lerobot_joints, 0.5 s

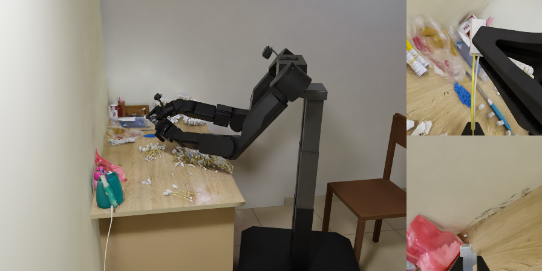R joints -37 0 6 -66 -46 -1 36, 673 -92 191, 85 47 -25, 21 -72 -66, 9. L joints 39 2 -29 50 61 -19 -18, 624 -72 151, 66 -75 -6, -52 -52 68, 1. Camera 123 1777 798, 13 -93 -34, -99 -14 0
{"right_j1.pos": -37.4, "right_j2.pos": 0.4, "right_j3.pos": 6.0, "right_j4.pos": -65.6, "right_j5.pos": -46.2, "right_j6.pos": -0.9, "right_j7.pos": 35.7, "right_grip.pos": 9, "left_j1.pos": 39.1, "left_j2.pos": 1.7, "left_j3.pos": -28.9, "left_j4.pos": 50.3, "left_j5.pos": 60.6, "left_j6.pos": -18.9, "left_j7.pos": -17.7, "left_grip.pos": 1}

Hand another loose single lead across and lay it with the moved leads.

{"right_j1.pos": -37.4, "right_j2.pos": 0.4, "right_j3.pos": 6.0, "right_j4.pos": -65.6, "right_j5.pos": -46.2, "right_j6.pos": -0.9, "right_j7.pos": 35.7, "right_grip.pos": 34, "left_j1.pos": 39.1, "left_j2.pos": 1.5, "left_j3.pos": -29.1, "left_j4.pos": 50.3, "left_j5.pos": 60.6, "left_j6.pos": -19.3, "left_j7.pos": -17.9, "left_grip.pos": 0}
